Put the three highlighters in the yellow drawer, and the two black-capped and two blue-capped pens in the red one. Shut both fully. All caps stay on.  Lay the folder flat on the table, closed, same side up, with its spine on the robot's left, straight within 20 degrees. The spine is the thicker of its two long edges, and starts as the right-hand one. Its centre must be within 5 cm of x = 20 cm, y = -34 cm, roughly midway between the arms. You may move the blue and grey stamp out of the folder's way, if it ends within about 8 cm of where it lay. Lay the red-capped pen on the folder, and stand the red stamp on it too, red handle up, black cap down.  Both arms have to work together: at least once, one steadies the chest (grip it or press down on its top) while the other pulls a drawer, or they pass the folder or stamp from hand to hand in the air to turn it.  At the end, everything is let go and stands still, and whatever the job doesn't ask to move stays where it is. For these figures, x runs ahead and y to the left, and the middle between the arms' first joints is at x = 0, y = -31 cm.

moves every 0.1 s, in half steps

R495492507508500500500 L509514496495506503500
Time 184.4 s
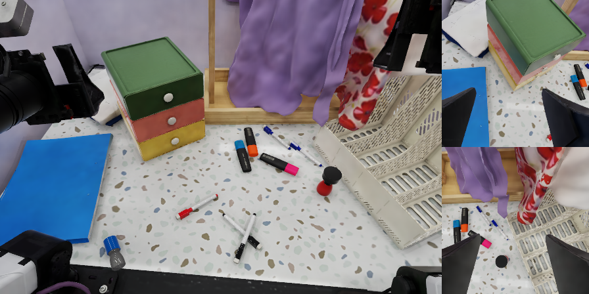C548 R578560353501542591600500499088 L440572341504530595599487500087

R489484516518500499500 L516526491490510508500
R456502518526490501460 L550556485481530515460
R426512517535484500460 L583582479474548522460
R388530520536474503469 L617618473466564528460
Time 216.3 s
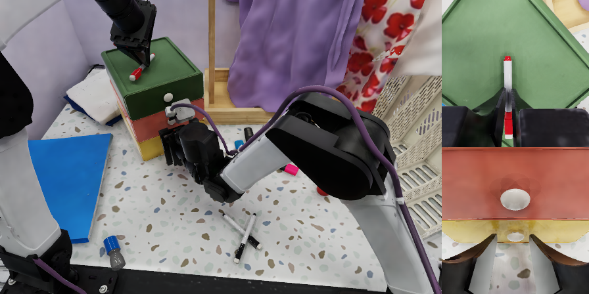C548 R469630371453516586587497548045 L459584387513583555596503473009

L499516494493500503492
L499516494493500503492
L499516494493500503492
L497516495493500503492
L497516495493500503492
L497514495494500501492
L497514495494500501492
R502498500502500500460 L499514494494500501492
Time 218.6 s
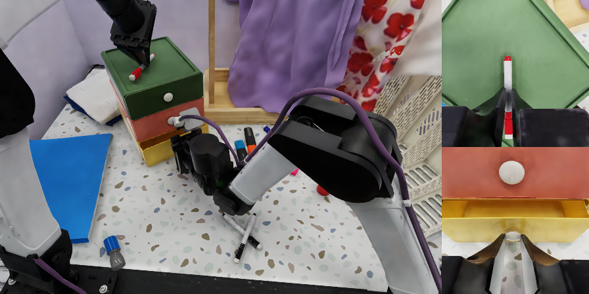C548 R474630365452513587587497549022 L459584387512583554596503474009

R549486424498506502490 L497514493
R550488420498506502490 L497514493
R550490420498506502490 L499514494
R547492423498506500490 L499514494
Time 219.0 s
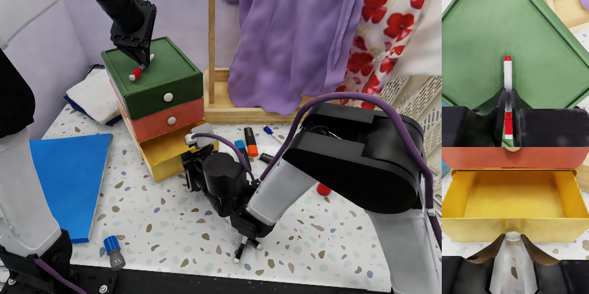C548 R480630354452514587587497549022 L459584387512583554596503474009

R542494437498506500490 L499514494
R537494446496506499490 L497514495
R530496459 L497514495
R525496464496504497490 L497514493
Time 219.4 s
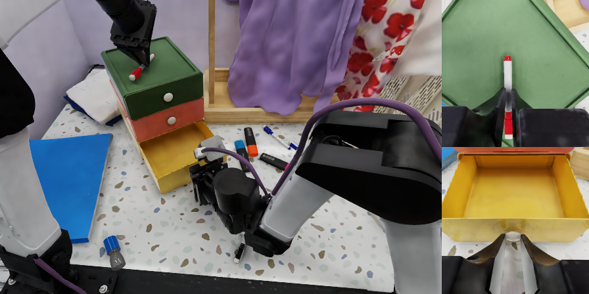C548 R486630345452514586587497549022 L459584387512583554596503474009

R519496473 L499514494
R516498481 L499514494
R510496488 L499514494
R510496490 L499514494
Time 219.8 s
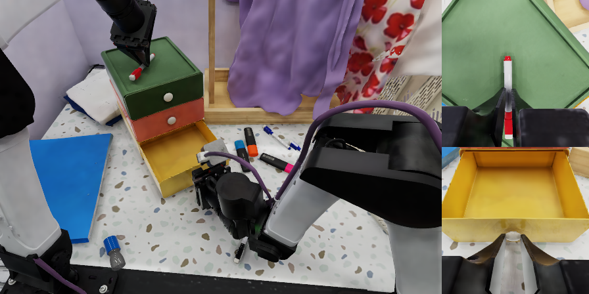C548 R487630343452514586587497549022 L459584387512583554596503474009

R510496492498504498523 L497514493
R508496491498504498523 L497514495
R508496491498504498522 L497514495
R501496492 L499514494
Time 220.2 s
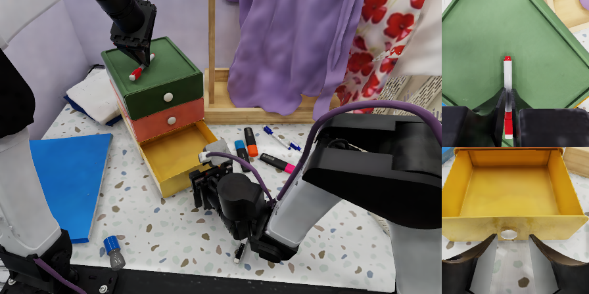C548 R489630343454515588588496547044 L459584387512583554596503474009

R498496491 L499514494
R497502493 L499514494
R499506496 L497514493
R498506498 L497514493
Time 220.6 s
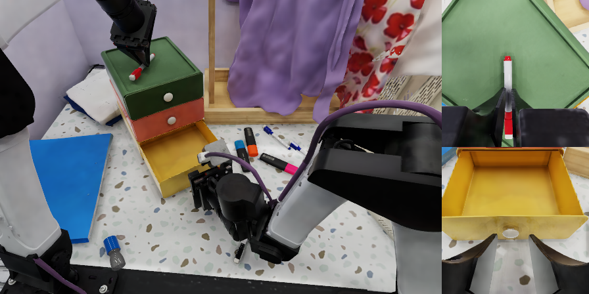C548 R488630342454515587588496547044 L459584387512583554596503474009

L497514493
R502512490494496497500 L497514485489500502492
R506522481491494492500 L494514477485500503492
R529544455480482476500 L494496477487500504492
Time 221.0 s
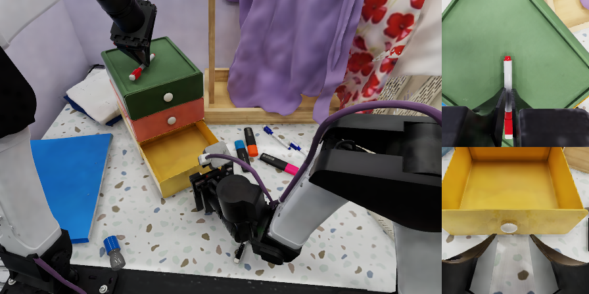C548 R490632340454519587588494548044 L459584387512584553596503474009

R547556432469470462500 L495478481489500502492
R590546431458462453500 L493460474496500501492
R621530441450460450500 L491444474502500498492
R639522465444460449508 L486436457509500498492
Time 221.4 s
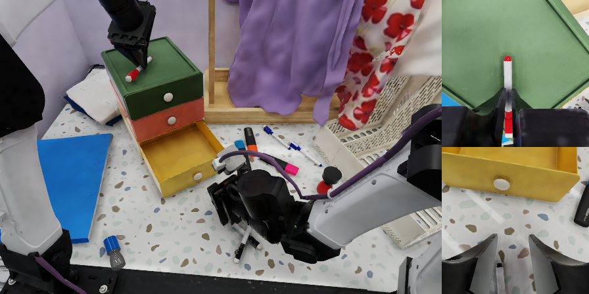C548 R500634332448538576579489560044 L458583384510588547596503473009

R647528477441458444508 L482428442513498496492
R644540480434454437506 L473422416517496497492
R642546482427450431500 L465418394519494497492
R620518520428452438500 L454422375525488499492
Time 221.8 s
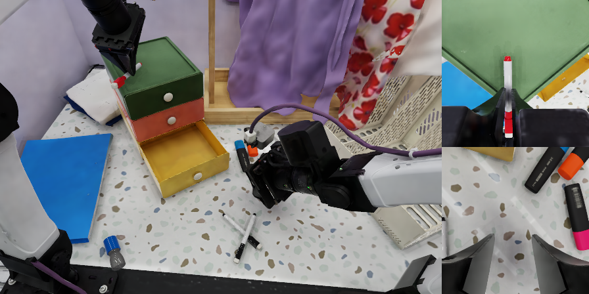C548 R524632336454566559571487569052 L455580373509590543596504474009

R606496552433456447500 L447434368527482499492
R575496575441462456500 L444470363528476501492
R553504577449466466500 L443494369530472502492
R530512546461472479500 L454536398532470502492
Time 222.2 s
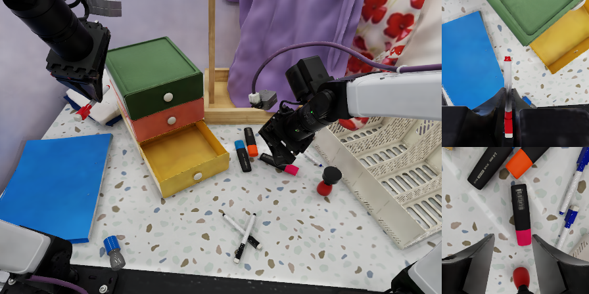C548 R538627356467587536560490580052 L444580344500588547598509484009

R516512525472478487500 L466558433536470501492
R506512499479484494500 L481586482539468499492
R503512494484488499500 L491602517539468497492
R501512496487492502500 L502618543539470499492
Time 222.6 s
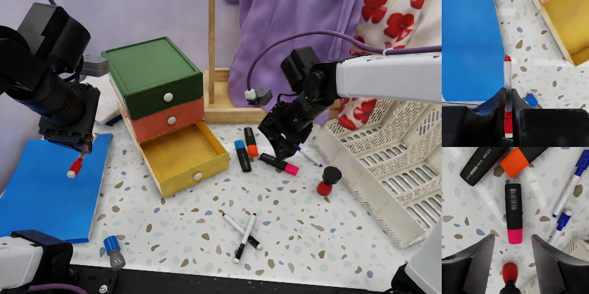C548 R539626358469591528554492584052 L439597332491587548599514494009

R500512498489494502500 L507628558537472499492
R498512502491496502500 L508624556531476500492
R497510504493496503500 L506616554524478500492
R497510504495498503500 L509574552522484500492
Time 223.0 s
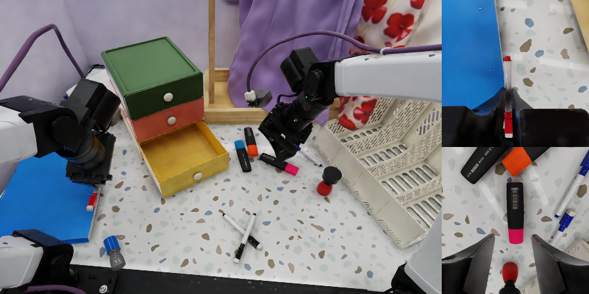C548 R540627357469592525553495585052 L437624330480587544598521503009

R498506502 L513542551523490498492
L516502554527494495492
R498498502 L517482552530494493492
L514478543525496495492
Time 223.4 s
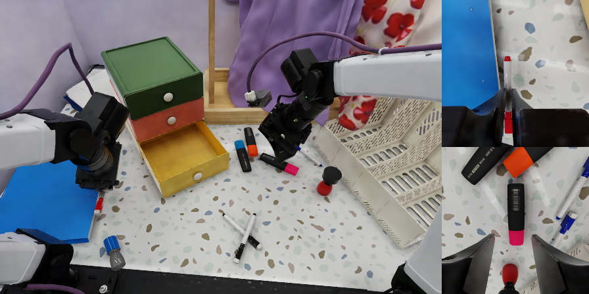C548 R539628357468592524553496585052 L437632332477587543597523507009

L511480537523498494492
L512480533521498496492
L510482532521498496492
L509482528519498495492
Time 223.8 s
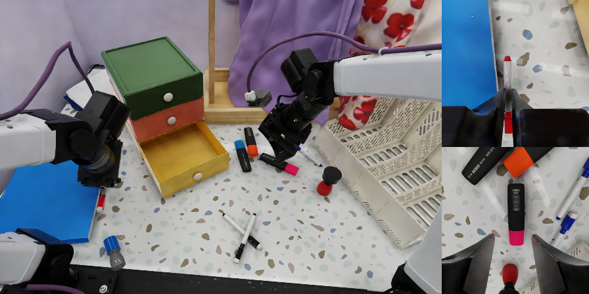C548 R539628357468592524552497585052 L438631334477585547597522508009

L506484521515498495492
L504490513509498496492
L503496505
hold
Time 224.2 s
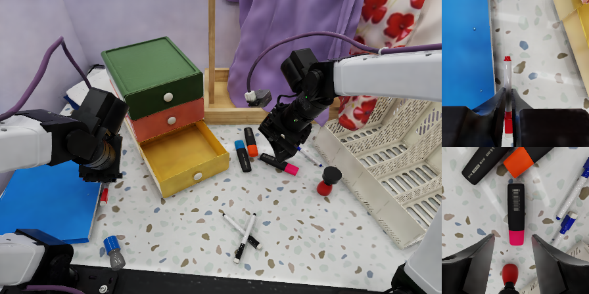C548 R539628357468592524552497585052 L439629337478583552598519510009

L498504498
L498504498
L498502498
L498502498
L498504498
L498502498
L498502498
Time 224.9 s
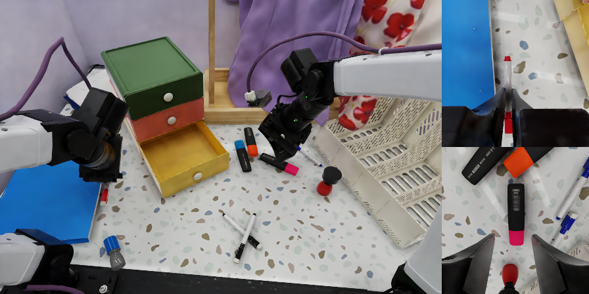C548 R539628357468592524552497585052 L439629337478583552598519510009

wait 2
R496502511504500501500 L505504507504502499492
R492506521509500504500 L509506516507502497492
R490528522507500503500 L507522516507502497492
R492550521 L503534515
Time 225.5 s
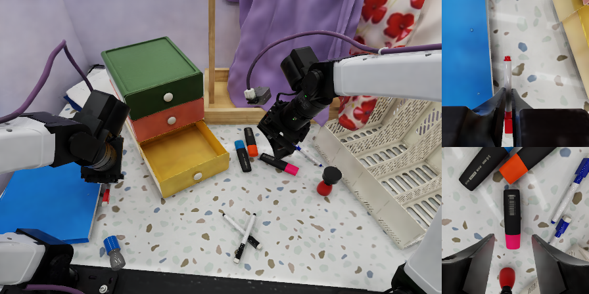C548 R538628360466590527553494585052 L439632337478583552598519510009

R497572507498500500500 L500540508502500498492
R499582496494500497500 L501538506
R499568494 L500526508502500498492
R499550496496500499500 L500520508
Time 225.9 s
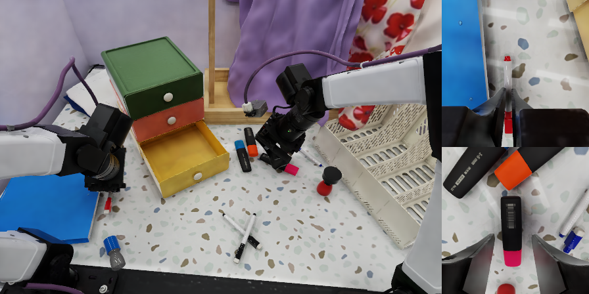C548 R538638360467591525553496585052 L438638336477583550597520510009

R498532498 L500512508502502498492
R498524498 L501510506
R499520494 L499506506502504500492
R500518492 L501502504500508500492
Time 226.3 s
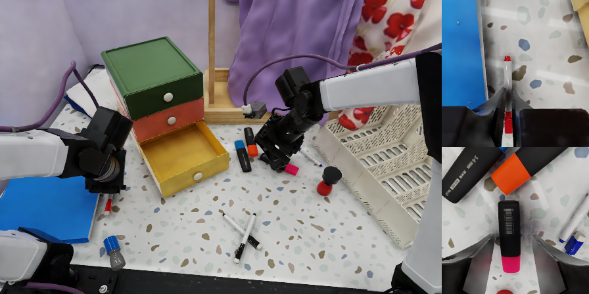C548 R538640361467591526553495585052 L438640336477583550597521510009

R500518490 L491500504500508500492
R500518490 L483498503500508498492
R502518490 L475496501502508498492
R500516490 L475492501503510496492
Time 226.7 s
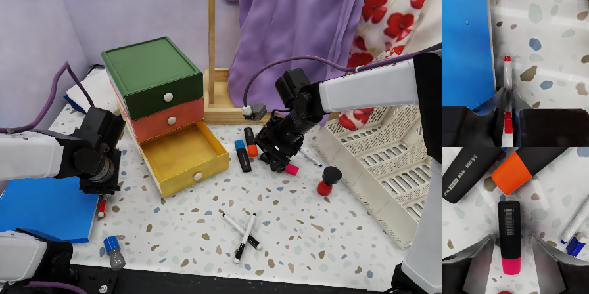C548 R538641360467591525553495585052 L434640336477584549597521509009

R500510492496500499460 L473492501505512497492
R500510492496500497460 L473492501505514497492
R501510492498500498460 L472496499504512499492
R501510492496500497475 L472494499504508499492
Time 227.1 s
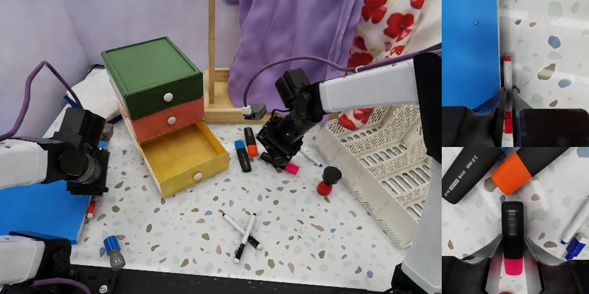C548 R538641360467591525553496585027 L429640335478584550598520508009

R503510493496500497475 L481494503504508499492
R503510493496500497475 L489494504504506499492
R503510493 L499496506504506499492
R503510493 L503496507504506499492
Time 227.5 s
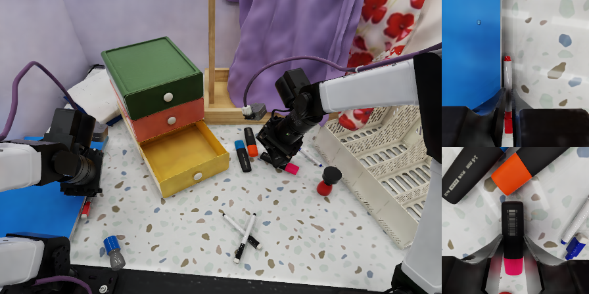C548 R538641360467591526553496585027 L426640334479584550598520507009

R503510493 L503498494500502500492
R503510493 L501500484496498499492
R503510493 L514484488496504501492
R503510493 L524468492496510501492
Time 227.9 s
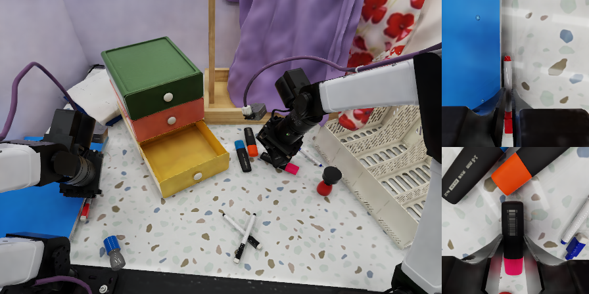C548 R538641360467591526553496585027 L427640332479585548598521506009

R503510493 L519438528505520505492
R503510493 L508408567517526505492
R503510493 L452410595522520512492
R503510493 L406428602521514518492
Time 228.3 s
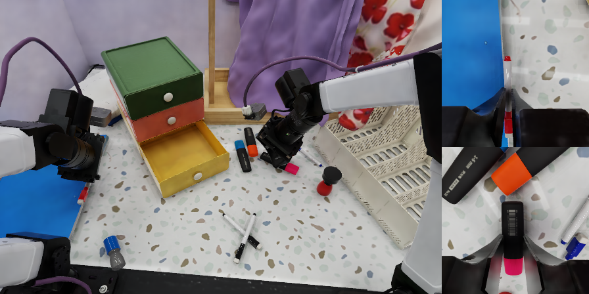C548 R538641360467591526553496585027 L424630340479581554597524500009

R503510493 L366460599512510523492
R503510493 L356474605509514526492
R503510493 L354478615509518528492
R503510493 L347474622513520531492
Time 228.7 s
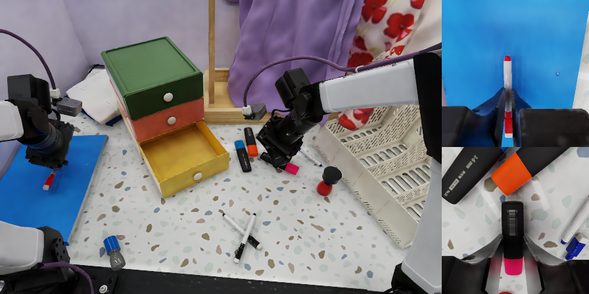C548 R538641360467591526553496585027 L401632349469582548594534502009

R503510493 L348466628514518533492
R503510493 L349466624514518533492
R503510493 L367470615511514528492
R503510493 L379474604511512527492
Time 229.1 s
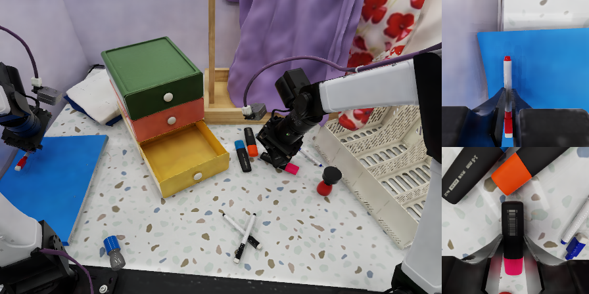C548 R538641360467591526553496585027 L381633361461578549589545499009

R503510493 L412472581510510520492
R503510493 L442472562512508514492
R503510493 L468470543510508510492
R503510493 L481470535511506508492
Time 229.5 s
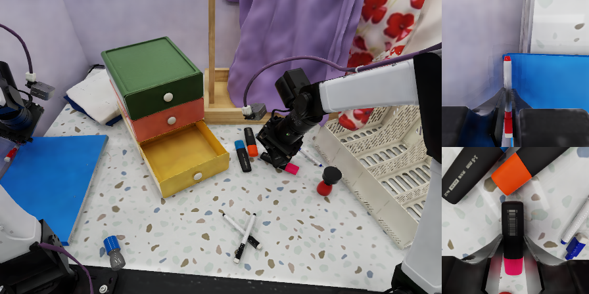C548 R538641360467591526553496585027 L370633369458576549587550497009

R503510493 L486472530511506506492
R503510493 L489476526511504504492
R503510493 L489476526511504504492
R501510492 L489476526511504504492
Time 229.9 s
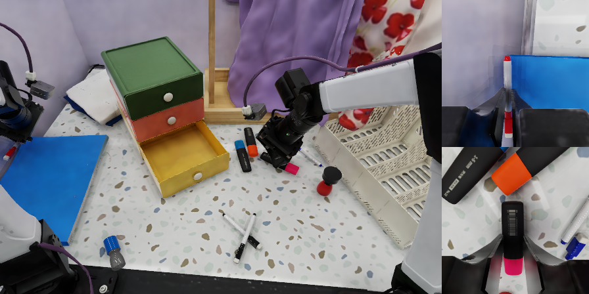C548 R538641360467591526553496585027 L370633369457575550586551497009

R501510492 L489478524509504504492
R503510493 L492482519508502501492
R503510493 L498492510
R503510493
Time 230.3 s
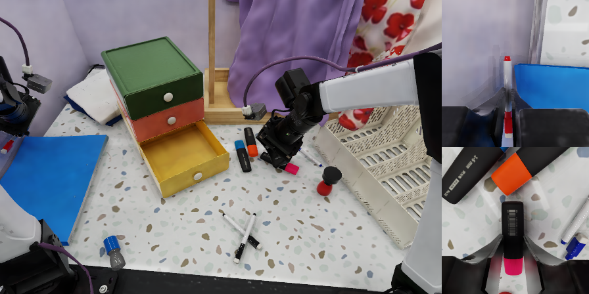C548 R538641360467591526553496585027 L368630373456572554585553498009

R503510493 L502504498
R503510493 L503504496
R503510493 L503504496
R503510493 L501504496
R503510493 L501504496
R503510493 L501504496
R503510493 L501504496
R503510493 L503504496
R503510493 L503504496
R503510493 L503502496
R503510493 L503502496
R503510493 L503504496
R503510493 L503504496
R503510493 L501502496
R503510493 L501502496
R508504477491500494490 L503502496
R515498462485500493490 L502502498
R520468457483498491490 L500502498
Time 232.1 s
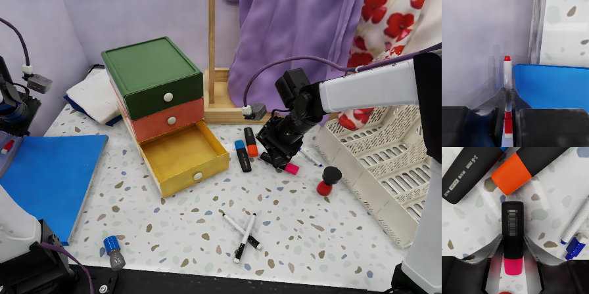C548 R538641360467591525553496585027 L368630373457572554585552498009

R523436453482498488490 L500502498
R499398461486488487490
R470360484496480489490
R419334519514464492490
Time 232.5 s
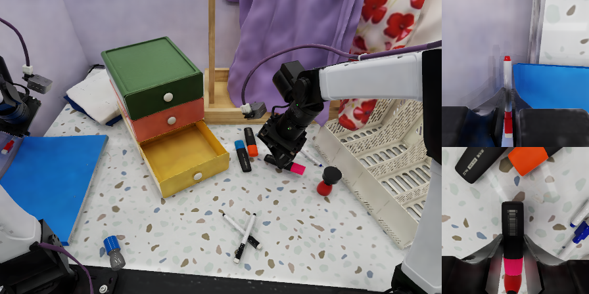C548 R538632356472595516550501587027 L368630372457572554585552498009

R381330527519452495490
R367356516520446493490
R373394507514448490490
R397436495509452485490
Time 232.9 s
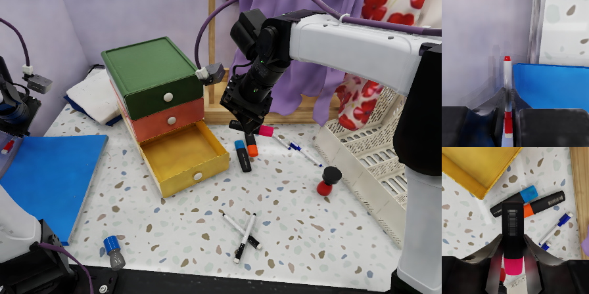C548 R514611363466592520526488596027 L368630372457572554585552498009

R416450490509454485490
R419454487514452488490
R413452488520450492490
R399464475525444495490
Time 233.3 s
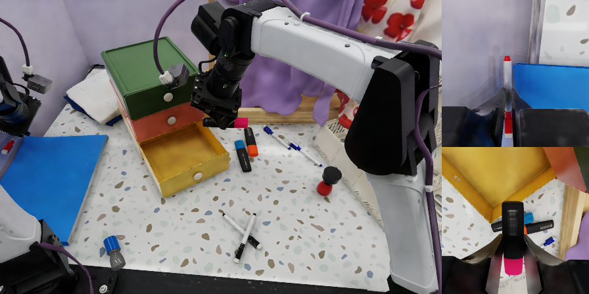C548 R501608363466592518506483598027 L368630372457572554585552498009

R387480465527440497490
R398504446525442497490
R404514446522446500490
R429530464520460502490
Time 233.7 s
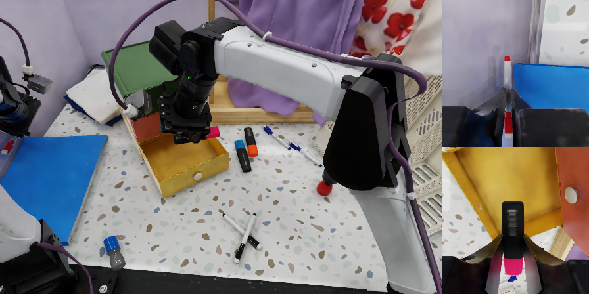C548 R484612353464592514475476594027 L368630372457572554585552498009

R449542480516470501490
R463554511514482503490
R465564532511488504490
R469572545509494504490
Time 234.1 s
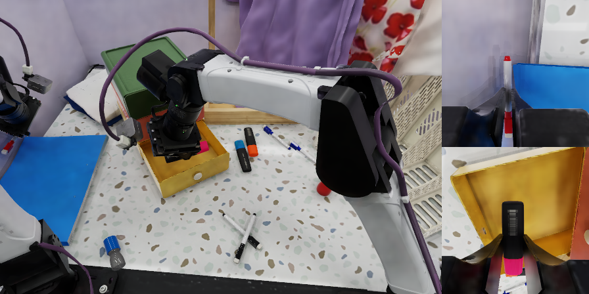C548 R478624351464592512466474590027 L368630372457572554585552498009

R475580544506496501490
R484562540
R487540536506498501490
R486512530506498503490
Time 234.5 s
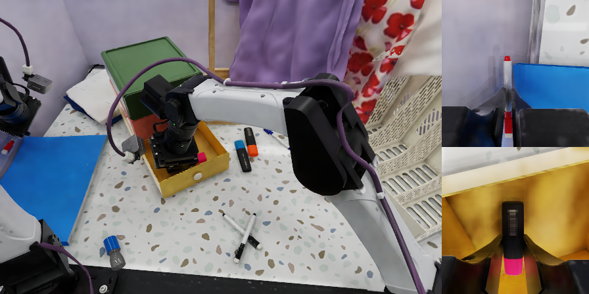C548 R477638354466593511465476590027 L368630372457572554585552498009

R487496524507498505490
R488486520507498505490
R491486517506498503490
R493486513
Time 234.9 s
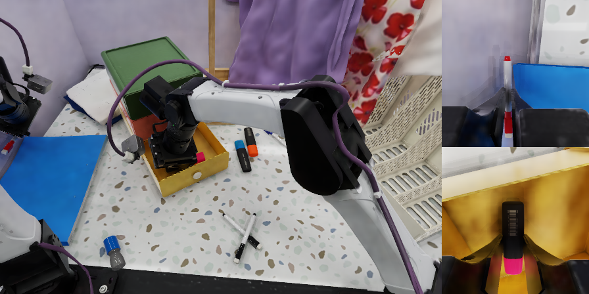C548 R476638356465593512465475590027 L368630372457572554585552498009

R495486513
R495486513504498503514
R495486513504498503513
R496486511504498503513
R499486508
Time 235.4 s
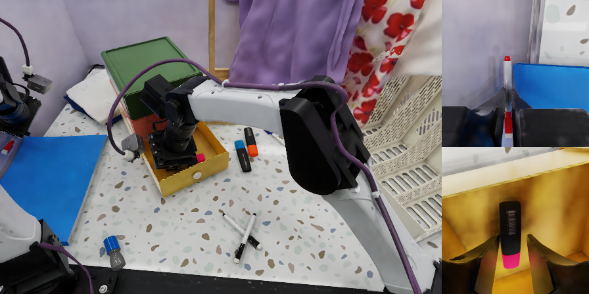C548 R475638357464593513465474590039 L368630372457572554585552498009

R497488504
R498488502
R498490500
R508486491498500498500
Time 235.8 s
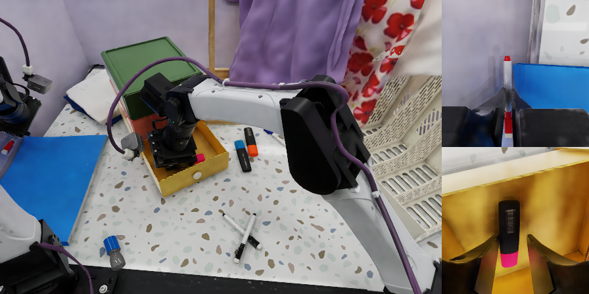C548 R475637357464592513464473589039 L368630372457572554585552498009

R515482483497502495500
R524454470495502495500
R530424459497504495500
R527382456501508504500
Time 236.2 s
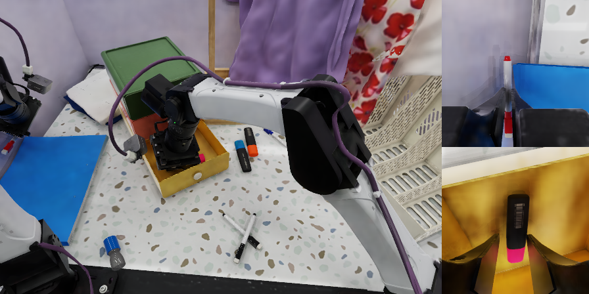C548 R478638355468594510463477590039 L368630372457572554585552498009

R523346455506516511500
R529344465508532520500
R536364472508546524500
R563412481501566525500
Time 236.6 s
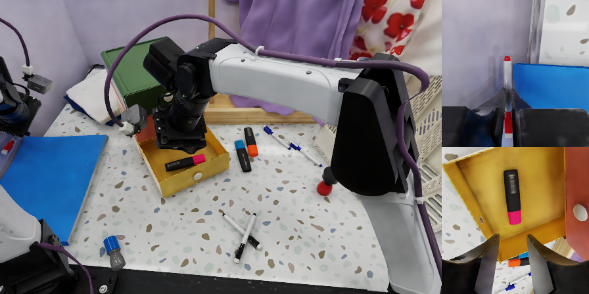C548 R483615351462590519478471593039 L368630372457572554585552498009

R578446496497580526500
R591468513497592528513
R596470532500602533514
R589472547504606535510
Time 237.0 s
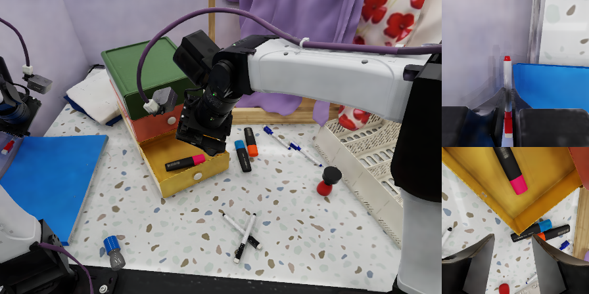C548 R497612351465589530518474595052 L368630372457572554585552498009

R576474551507606538500
R567484557509606540500
R564498561507606540500
R564510571507610540500
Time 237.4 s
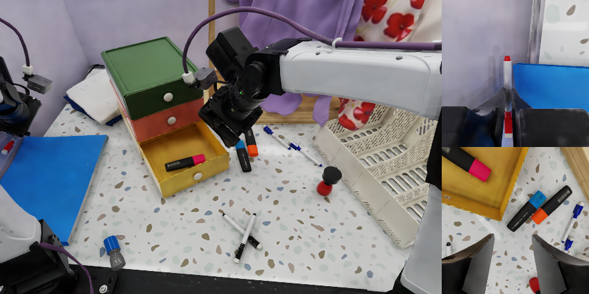C548 R509614358474585546564479574052 L368630372457572554585552498009

R561518578507610538500
R556528584508608536500
R553546587506606534500
R543568583503592527500
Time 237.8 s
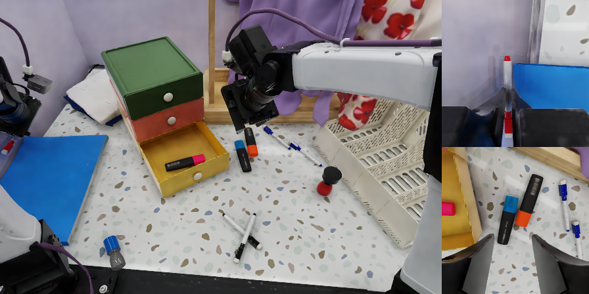C548 R518617370487581557593490534052 L368630372457572554585552498009

R538582580500580520500
R523558563503558515500
R508526554508542512500
R497494540512526510500
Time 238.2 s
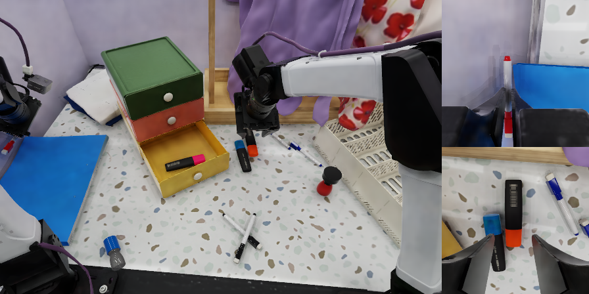C548 R523629376499584555599495509052 L368630372457572554585552498009

R492482531515518509500
R496486522511512504500
R501492516510510502500
R501492514508508501500
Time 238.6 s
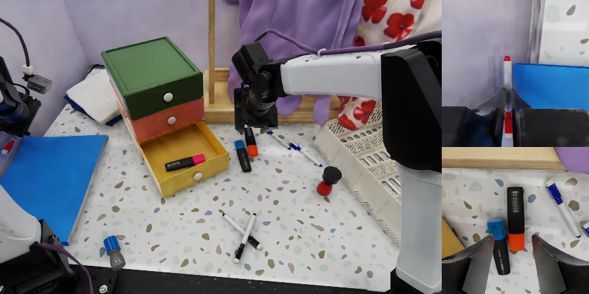C548 R522628378499583556600497506052 L368630372457572554585552498009

R499492514508508501500
R500494512508506501500
R500496510506506501500
R499496506
